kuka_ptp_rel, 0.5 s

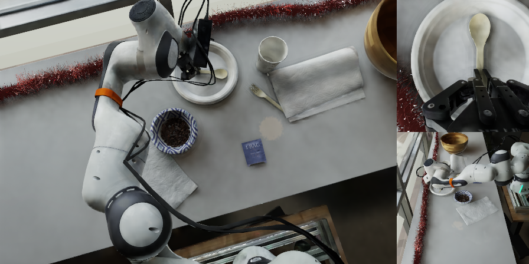R joints -124 -83 104 -86 61 106 -89, 653 -8 17, -14 -32 -94, -92 39 0, 10. Camera 293 87 928, 17 -4 -98, -28 -96 -1

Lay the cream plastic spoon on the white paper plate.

PTP_REL {A1 -0.25, A2 0.53, A3 0.60, A4 0.12, A5 -0.78, A6 0.52, A7 0.22}
GRIP(42.3)
